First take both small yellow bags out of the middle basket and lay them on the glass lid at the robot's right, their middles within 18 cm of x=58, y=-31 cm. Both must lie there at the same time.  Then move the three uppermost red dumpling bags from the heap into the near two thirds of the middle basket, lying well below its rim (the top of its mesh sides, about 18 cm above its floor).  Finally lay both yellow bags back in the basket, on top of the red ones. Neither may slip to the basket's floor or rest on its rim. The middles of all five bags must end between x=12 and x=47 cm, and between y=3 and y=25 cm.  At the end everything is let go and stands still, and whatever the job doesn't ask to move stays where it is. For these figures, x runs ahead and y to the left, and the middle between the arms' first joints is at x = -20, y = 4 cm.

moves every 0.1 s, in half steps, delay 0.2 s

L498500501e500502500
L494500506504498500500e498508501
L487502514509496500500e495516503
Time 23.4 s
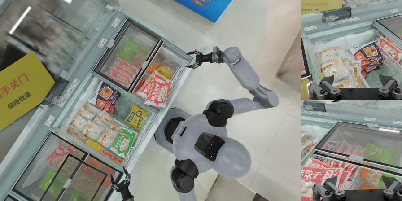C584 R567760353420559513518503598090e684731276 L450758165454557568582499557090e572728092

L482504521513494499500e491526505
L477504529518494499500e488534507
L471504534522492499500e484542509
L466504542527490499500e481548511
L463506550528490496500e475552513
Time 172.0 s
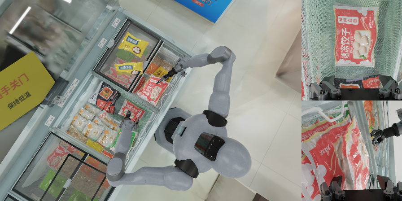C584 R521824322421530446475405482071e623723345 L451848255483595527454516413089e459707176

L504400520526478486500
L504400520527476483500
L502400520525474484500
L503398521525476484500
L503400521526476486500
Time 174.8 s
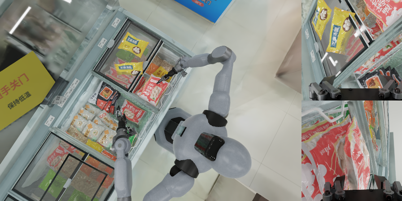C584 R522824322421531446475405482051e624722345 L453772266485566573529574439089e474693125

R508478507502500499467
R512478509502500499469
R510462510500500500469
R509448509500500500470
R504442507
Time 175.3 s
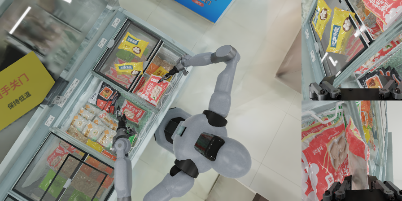C584 R524818323421531446475405483031e628719344 L453772266485566573529574439089e474693125

R499448503
R497468499
R495484498
R495492496
R496492497
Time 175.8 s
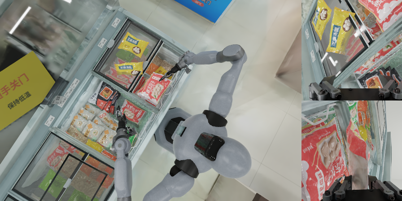C584 R526809325421531447474405482031e635714342 L453772266485566573529574439089e474693125

R495492498
R495492498
R496492497
R497494499
hold
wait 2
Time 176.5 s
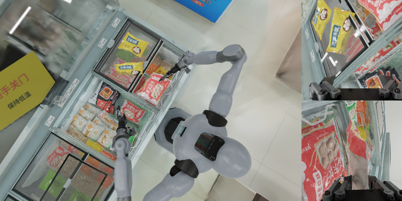C584 R526809325421531446475405483031e635714342 L453772266485566573529574439089e474693125

hold
R476460486
R452422471
R441410464496502502490
R450432463494504501490
R467468473492510498490
R472488479491514496490
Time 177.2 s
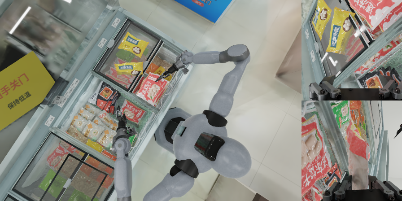C584 R517796321421531448474405484030e639711340 L453772266485566573529574439089e474693125

R478498480493516495490
R479500478491516496490
R490504482494508497490
R490506482493508495490
R481506483492514493490
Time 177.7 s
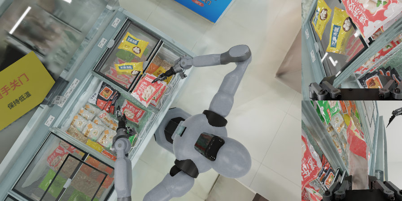C584 R510793317415530456470405494030e641710339 L453772266485566573529574439089e474693125

R477502474490516494490
R484504475491510496490
R485504476491510496490
R480506479490516494490
R477504474489516492490
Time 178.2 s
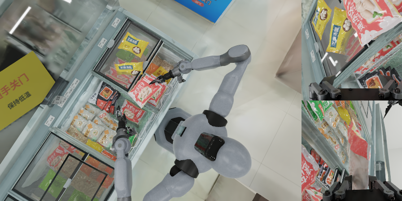C584 R506793314412530464467406503030e640710340 L453772266485566573529574439089e474693125

R483504473492510493490
R484504475493510495490
R480504477490514494490
R478504473488514495490
R482502476491510496490
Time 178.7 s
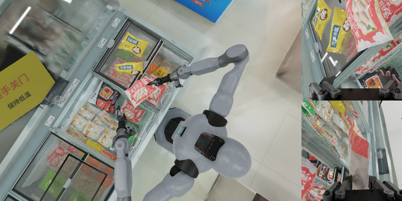C584 R499793312408532476463409517029e637712341 L453772266485566573529574439089e474693125

R482502476493510495490e490518503
R479502478493514495490e487520505
R476500472488514495490
R481498474491510496490
R482498476494510497490
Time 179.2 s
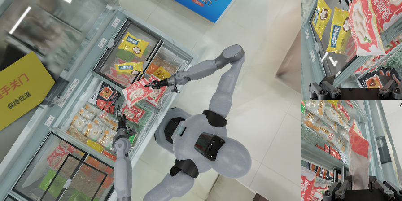C584 R494794308407535486462412529029e633715342 L453772266485566573529574439089e474693125

R478500476491514496490
R475498471489514497490
R479496475492510498490
R480498477493510495490
R477500479493514495490
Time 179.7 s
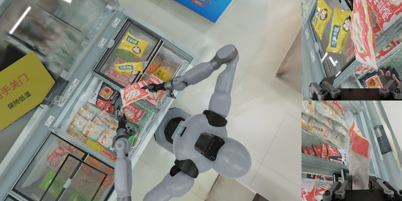C584 R488794305408538496464416541029e626719344 L453772266485566573529574439089e474693125

R473496472491514496490
R481496474492508498490
R480496477492510498490
R478500480491514496490
R473496472491512496490
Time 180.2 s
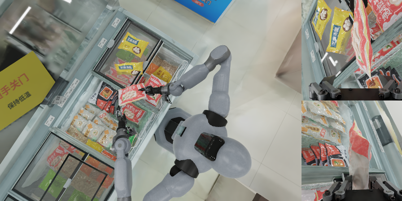C584 R483794301409542504466421551029e619724346 L453772266485566573529574439089e474693125

R478494476495510498490
R477492479495510498490e466530496
R477494479492510498490
R477490479494506501490
R461472471497504499490
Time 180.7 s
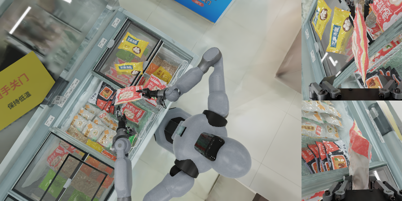C584 R478795298413547514470427561029e607730346 L453772266485566573529574439089e474693125

R443458463499504498490
R443450463
R465466478
R487492493
R493494495
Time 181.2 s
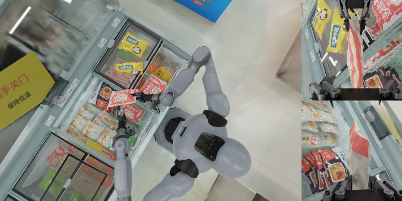C584 R468788291414548516472429565029e590727346 L453772266485566573529574439089e474693125

hold
hold
hold
hold
hold
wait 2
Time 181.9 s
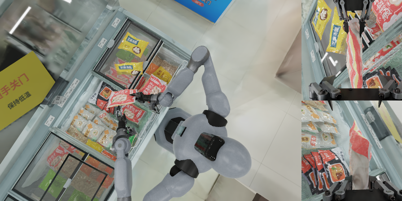C584 R467787291414548516472429564029e587725346 L453772266485566573529574439089e474693125

hold
hold
L499508510499502498485
L497514520499504498485
Re486472503 L495520523497504499490
Re481462503 L495520523
